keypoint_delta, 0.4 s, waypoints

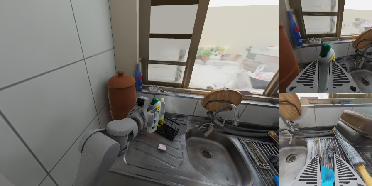R 732 551 258, 27 55 79, 94 0 -33, 43. L 72 392 507, 40 35 85, 90 0 -43, 35. Base. Camera 700, 0 50 87, 100 0 0

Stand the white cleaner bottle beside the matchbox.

R500500500496499501504499499 L496568487488501505507502495 B500500500
